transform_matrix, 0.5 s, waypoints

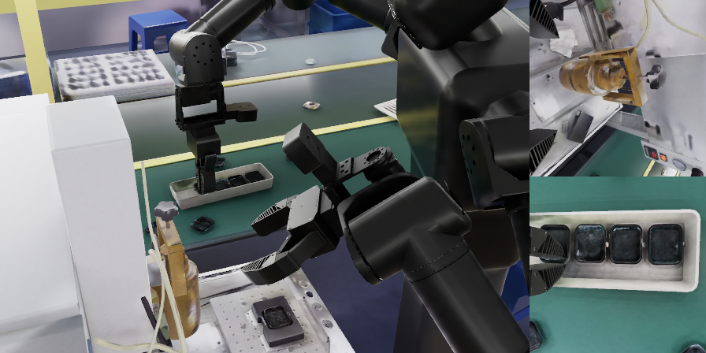R 451 -290 27, 0 1 -100, -39 92 1, 6. L 363 219 231, 80 -15 -58, -17 -99 1, 94. Camera 353 897 765, -3 -86 -51, -100 3 0
right matrix: -0.920 -0.391 -0.001 0.451 -0.391 0.920 0.006 -0.290 -0.002 0.006 -1.000 0.027; gripper: 0.006
left matrix: 0.570 -0.171 0.804 0.363 -0.087 -0.985 -0.148 0.219 0.817 0.014 -0.576 0.231; gripper: 0.094

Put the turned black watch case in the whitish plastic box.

right matrix: -0.920 -0.391 0.006 0.452 -0.391 0.920 0.001 -0.290 -0.006 -0.001 -1.000 0.030; gripper: 0.021
